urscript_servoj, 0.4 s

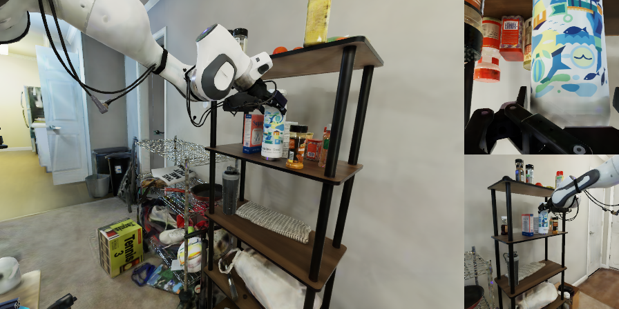R joints 0 11 -5 -100 3 171 -1, 806 -55 175, 84 -6 -53, 7 100 -1, 88. Camera 217 -462 167, 67 71 -22, 73 -68 4
servoj([0.0066, 0.1868, -0.0791, -1.7505, 0.0483, 2.9819, -0.0196])
rq_move(0)

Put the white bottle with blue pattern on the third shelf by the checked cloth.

servoj([0.0064, 0.2079, -0.0823, -1.7265, 0.0516, 2.9785, -0.0098])
rq_move(1)
